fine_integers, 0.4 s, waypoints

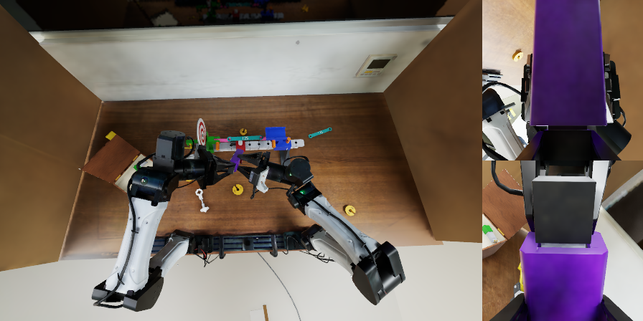R 253 24 320, 32 95 4, 65 -25 72, 38. L 223 56 358, 17 -86 -49, 65 -27 71, 24. Camera 40 22 909, 35 0 -94, -3 -100 -1
25320,2422,31952,-10318,-16893,-20194,3821,22259,5575,35766,19177,8319,-2596,2408

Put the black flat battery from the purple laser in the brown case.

26788,1881,30352,-11535,-16774,-20087,2558,21280,5048,37062,18909,7678,-2858,1178
